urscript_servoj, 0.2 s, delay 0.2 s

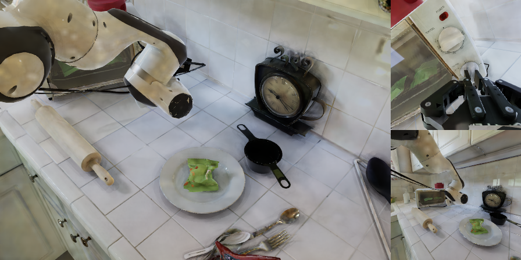R joints -9 51 8 -87 96 123 76, 792 150 66, 49 84 -24, 66 -54 -52, 15. Camera 124 -555 659, 59 45 -67, 60 -80 0
servoj([-0.1563, 0.8839, 0.1410, -1.5146, 1.6741, 2.1495, 1.3292])
rq_move(212)

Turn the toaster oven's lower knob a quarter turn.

servoj([-0.1601, 0.8914, 0.1457, -1.4983, 1.6628, 2.1539, 1.9867])
rq_move(241)
